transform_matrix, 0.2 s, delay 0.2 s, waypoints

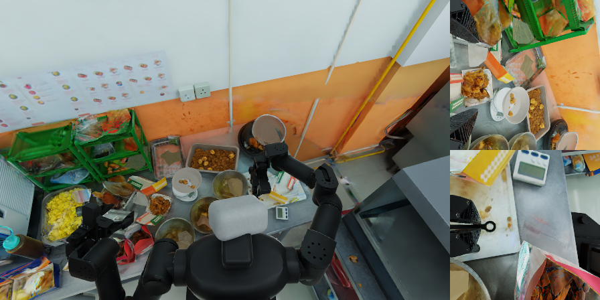R 402 -147 72, -22 -1 -98, -10 99 1, 5. L 264 456 296, 77 -26 -58, -34 -94 -1, 92. Camera -114 29 1268, 56 -1 -83, -2 -100 -1
right matrix: -0.971 -0.101 -0.216 0.402 -0.101 0.995 -0.014 -0.147 0.216 0.008 -0.976 0.072; gripper: 0.005
left matrix: 0.545 -0.335 0.769 0.264 -0.207 -0.942 -0.265 0.456 0.813 -0.015 -0.582 0.296; gripper: 0.092

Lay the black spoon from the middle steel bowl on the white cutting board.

right matrix: -0.969 -0.102 -0.223 0.400 -0.100 0.995 -0.020 -0.150 0.224 0.003 -0.975 0.030; gripper: 0.020
